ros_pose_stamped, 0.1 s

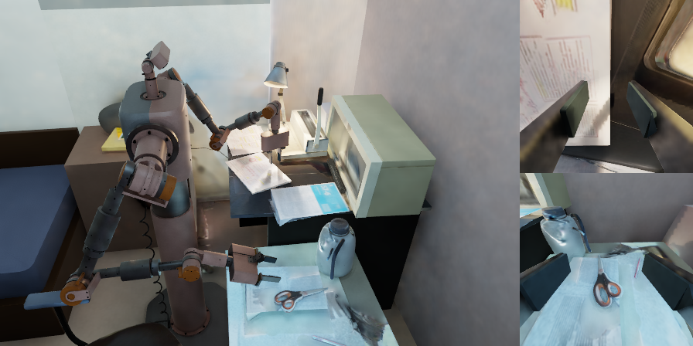R 370 -422 54, 93 -1 -36, -2 -100 -1, 78. L 493 288 41, 1 0 -100, 94 35 1, 40. Camera 198 -1307 1071, 11 82 -56, 99 -14 0
right_pose: {position: {x: 0.3704, y: -0.4217, z: 0.0535}, orientation: {x: 0.826, y: -0.010, z: 0.564, w: 0.002}}
right_gripper: {position: 0.0779}
left_pose: {position: {x: 0.4927, y: 0.2879, z: 0.0408}, orientation: {x: 0.572, y: 0.820, z: 0.001, w: 0.005}}
left_gripper: {position: 0.0395}

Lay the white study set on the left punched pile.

right_pose: {position: {x: 0.3704, y: -0.4219, z: 0.0532}, orientation: {x: 0.825, y: -0.009, z: 0.565, w: 0.002}}
left_pose: {position: {x: 0.4926, y: 0.2873, z: 0.0386}, orientation: {x: 0.572, y: 0.820, z: 0.002, w: 0.005}}
left_gripper: {position: 0.0319}
